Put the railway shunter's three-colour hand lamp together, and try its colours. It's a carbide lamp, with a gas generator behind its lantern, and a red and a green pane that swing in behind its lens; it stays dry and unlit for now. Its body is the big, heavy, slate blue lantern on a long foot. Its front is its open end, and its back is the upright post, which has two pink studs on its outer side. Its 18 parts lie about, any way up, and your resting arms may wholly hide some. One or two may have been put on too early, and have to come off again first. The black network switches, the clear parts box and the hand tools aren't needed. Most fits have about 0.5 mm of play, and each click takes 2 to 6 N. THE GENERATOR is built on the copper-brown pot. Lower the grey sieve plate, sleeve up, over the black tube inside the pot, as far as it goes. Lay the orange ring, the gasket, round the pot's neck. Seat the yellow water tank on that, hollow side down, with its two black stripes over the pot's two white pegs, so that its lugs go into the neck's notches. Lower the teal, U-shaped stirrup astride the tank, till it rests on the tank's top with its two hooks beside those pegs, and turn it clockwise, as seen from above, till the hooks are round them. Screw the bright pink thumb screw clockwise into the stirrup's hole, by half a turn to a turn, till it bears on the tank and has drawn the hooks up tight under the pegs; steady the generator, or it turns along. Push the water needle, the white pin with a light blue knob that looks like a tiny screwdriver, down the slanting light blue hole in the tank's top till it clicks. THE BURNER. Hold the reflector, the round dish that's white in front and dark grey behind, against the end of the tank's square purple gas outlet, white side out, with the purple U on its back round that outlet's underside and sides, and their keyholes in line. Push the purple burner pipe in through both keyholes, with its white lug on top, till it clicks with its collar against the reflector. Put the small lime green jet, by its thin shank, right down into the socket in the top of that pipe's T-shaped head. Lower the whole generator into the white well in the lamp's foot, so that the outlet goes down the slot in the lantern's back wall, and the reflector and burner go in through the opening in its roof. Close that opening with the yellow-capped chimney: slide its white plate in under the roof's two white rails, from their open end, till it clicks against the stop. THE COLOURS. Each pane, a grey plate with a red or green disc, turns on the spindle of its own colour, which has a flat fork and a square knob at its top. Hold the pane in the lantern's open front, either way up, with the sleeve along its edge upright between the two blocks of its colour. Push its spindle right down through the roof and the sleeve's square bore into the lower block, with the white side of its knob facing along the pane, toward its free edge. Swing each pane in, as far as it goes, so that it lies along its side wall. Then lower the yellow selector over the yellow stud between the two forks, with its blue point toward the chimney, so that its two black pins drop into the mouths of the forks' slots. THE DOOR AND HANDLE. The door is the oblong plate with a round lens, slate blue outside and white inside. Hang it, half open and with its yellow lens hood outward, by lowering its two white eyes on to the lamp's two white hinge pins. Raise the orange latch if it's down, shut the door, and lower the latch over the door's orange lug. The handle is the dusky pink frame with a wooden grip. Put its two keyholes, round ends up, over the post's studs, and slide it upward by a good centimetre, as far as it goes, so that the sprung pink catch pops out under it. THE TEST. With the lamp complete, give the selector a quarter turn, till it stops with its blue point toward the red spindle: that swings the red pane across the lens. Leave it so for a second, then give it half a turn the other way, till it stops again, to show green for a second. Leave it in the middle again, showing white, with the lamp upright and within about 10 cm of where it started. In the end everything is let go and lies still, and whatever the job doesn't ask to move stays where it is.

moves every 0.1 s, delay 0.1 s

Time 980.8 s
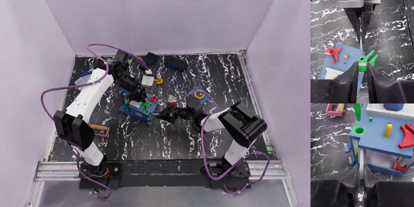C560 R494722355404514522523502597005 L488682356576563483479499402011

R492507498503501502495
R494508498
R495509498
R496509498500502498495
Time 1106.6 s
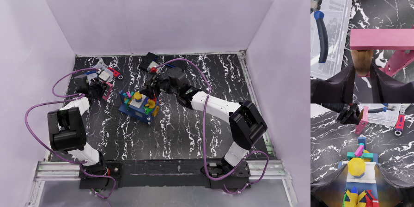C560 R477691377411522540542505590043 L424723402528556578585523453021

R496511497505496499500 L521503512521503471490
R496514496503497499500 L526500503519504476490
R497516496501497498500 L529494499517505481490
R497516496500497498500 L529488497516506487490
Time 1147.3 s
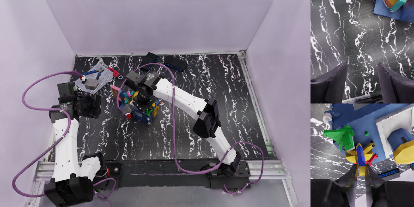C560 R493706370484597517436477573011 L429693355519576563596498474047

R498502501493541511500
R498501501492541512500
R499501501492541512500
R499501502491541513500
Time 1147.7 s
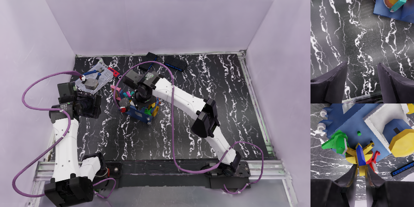C560 R493706369483596520461475588012 L429693355519576563596498474047

R499501501490541513500
R499502501490542513500
R499502502489542513500
R499502501489541513500
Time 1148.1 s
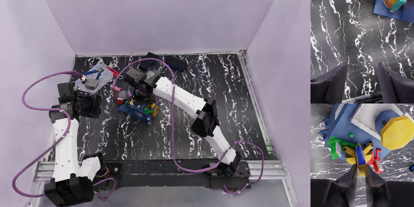C560 R492706367482596523488475596012 L429693355519576563596498474047

R499501501489541513500
R499502501489541512500
R499501501489541512500
R500501501488540512500
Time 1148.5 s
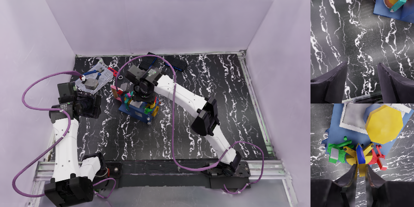C560 R492706366481595524517479596011 L429693355519576563596498474047

R499502501490532510500
R499502500492524508500
R499502500493518506500
R499502500494514505500
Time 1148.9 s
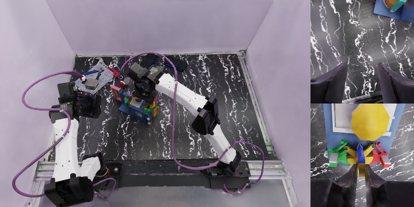C560 R491706366480595524537484592011 L429693355519576563596498474047

R499502500494512505500
R499502500494511504500
R499502500495511504500
R499502500495511504500
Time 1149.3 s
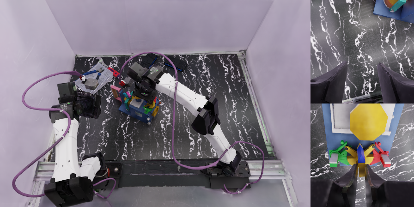C560 R491706366480595524539485591011 L429693355519576563596498474047

R499502500495511504500
R499502500495510504500
R499502500495510504500
R499502500495510504500
R499502500495510504500
R500501501497509502500
R501500502499507500500
R501500502498510499500
R500500502497513499500
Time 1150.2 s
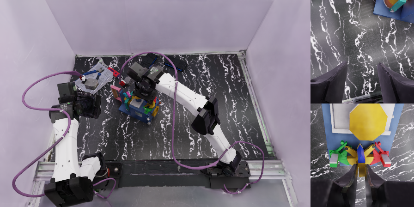C560 R491706366480595524540486591011 L429693355519576563596498474047

R501500502498513500500
R502500502499513501500
R502500503499511502500
R502500503499510501500
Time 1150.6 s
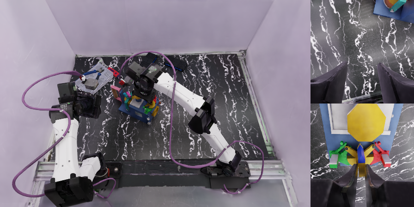C560 R491706366482596523542486590011 L429693355519576563596498474047

R502500503499510501500
R501500502499509501500
R502500503499510501500
R501500502499509501500
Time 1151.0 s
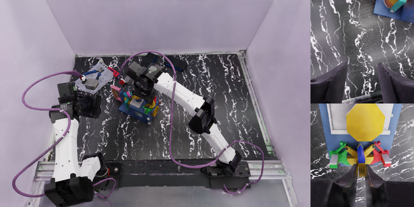C560 R491706366483596523544486589011 L429693355519576563596498474047

R500499501500507501500
R500499501500505501500
hold
hold
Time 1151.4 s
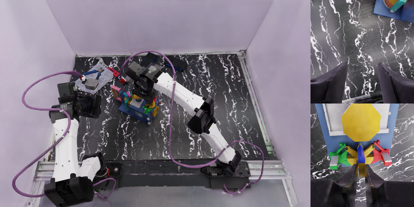C560 R490706365484596524549487586011 L429693355519576563596498474047

hold
hold
R500500500500499501527
R500500500500499501527
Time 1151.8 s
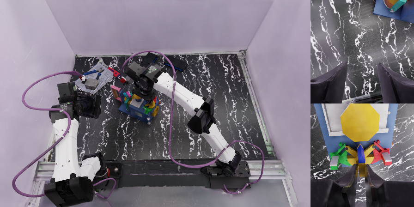C560 R490707365484596524550487586013 L429693355519576563596498474047

R499498501500499501521
R496490503502499504500
R495485503503499505500
R495485502503499505500
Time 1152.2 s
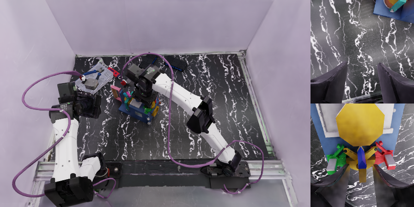C560 R492710365488597521550487586037 L429693355519576563596498474047

R495485502503499505500
R495478501504496506500
R496472499505494506500
R498467498506494506500
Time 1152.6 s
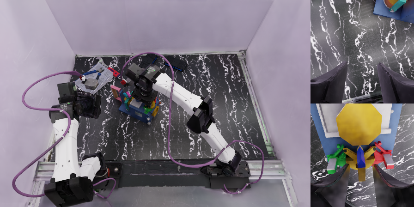C560 R491709365487597522550487586037 L429693355519576563596498474047

R499463497507495507500
R500470496505496505500
R500479496503497503500
R499489497502498502500
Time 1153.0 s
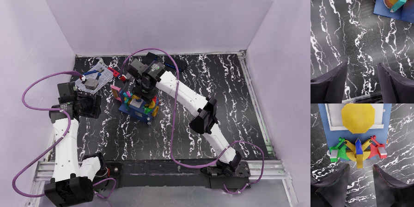C560 R491701366481594527548485586037 L429693355519576563596498474047

R500496496
R501500495
R501500496
R501499496
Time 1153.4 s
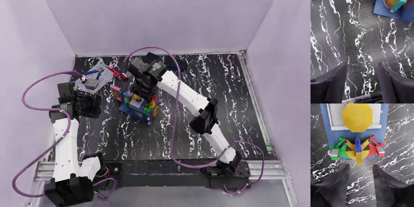C560 R491700366480594528548485586037 L429693355519576563596498474047

R501497498
R500497499
R499498500
R498499500
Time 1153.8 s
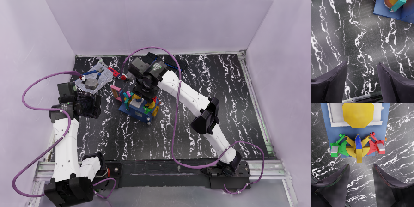C560 R492699365480594527548485587037 L429693355519576563596498474047

R498501501
R498501500
hold
hold
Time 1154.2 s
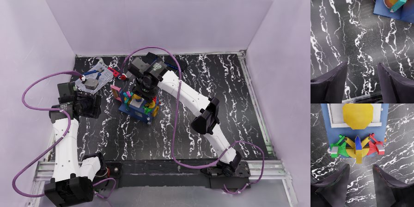C560 R491699366479594528548485587037 L429693355519576563596498474047

hold
hold
hold
hold
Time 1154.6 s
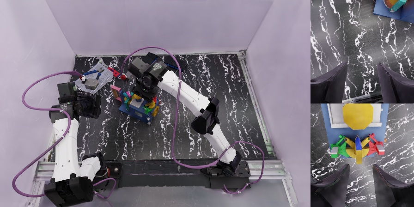C560 R491699366479594528548485587037 L429693355519576563596498474047

hold
hold
hold
hold
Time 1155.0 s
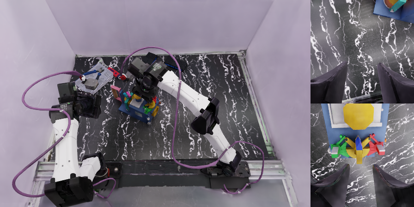C560 R491699366479594528547485587037 L429693355519576563596498474047

hold
hold
hold
hold
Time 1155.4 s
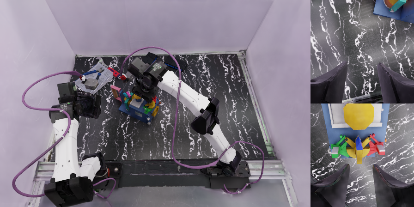C560 R491699366479594528547485587037 L429693355519576563596498474047

done
